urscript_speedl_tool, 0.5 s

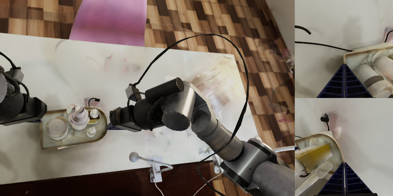R 95 674 164, -50 87 2, 87 50 -2, 4. L -116 673 171, 30 95 10, 92 -32 22, 4. Camera 716, 30 88 37, 95 -32 0

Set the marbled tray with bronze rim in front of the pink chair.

speedl(in_tool([0.000, -0.017, -0.030, 0.00, 0.00, 0.00]), a=5) # right
rq_move(255) # right
speedl(in_tool([0.000, 0.012, -0.033, 0.00, 0.00, 0.00]), a=5) # left
rq_move(255) # left
